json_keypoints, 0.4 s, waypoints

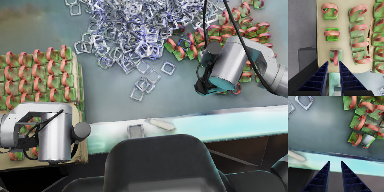R 303 -250 126, 0 0 -100, 18 -98 0, 27. L 184 257 203, -3 34 -94, 100 0 -3, 27. Camera 131 -7 1104, 18 -2 -98, -11 -99 0
{"right": {"points": [303.0, -249.1, 245.6, 298.9, -226.6, 125.5, 307.4, -272.5, 125.7]}, "left": {"points": [186.8, 215.5, 315.2, 207.1, 256.9, 201.9, 160.3, 256.7, 203.2]}}

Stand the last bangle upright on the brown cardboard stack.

{"right": {"points": [303.1, -249.1, 245.5, 298.9, -226.4, 125.4, 307.5, -272.7, 125.6]}, "left": {"points": [188.1, 197.9, 358.9, 211.9, 238.9, 246.2, 164.7, 239.2, 246.2]}}
